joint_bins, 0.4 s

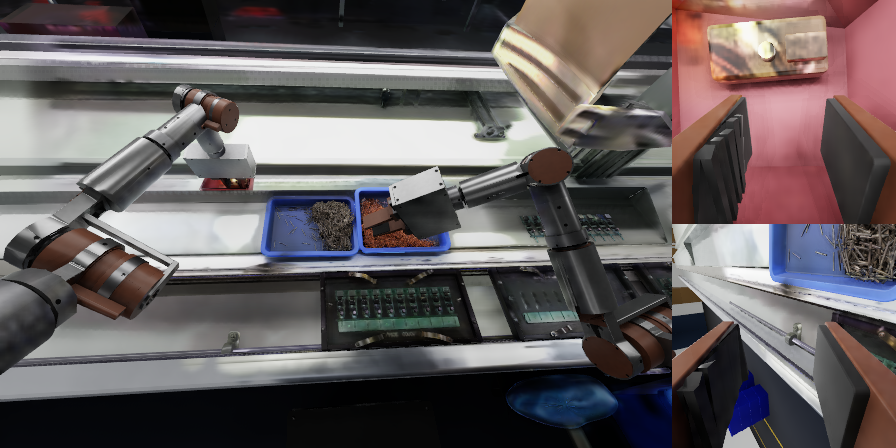R joints -61 93 86 -87 53 91 31, 460 22 173, 1 82 -57, 1 -57 -82, 30. L joints -141 -83 117 -43 -22 79 -24, 700 367 25, 18 0 -98, -1 -100 0, 30. Camera 196 132 597, 53 -7 -84, -5 -100 5

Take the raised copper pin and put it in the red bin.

128 128 128 128 128 128 128 108 127 134 124 67 126 186 111 107
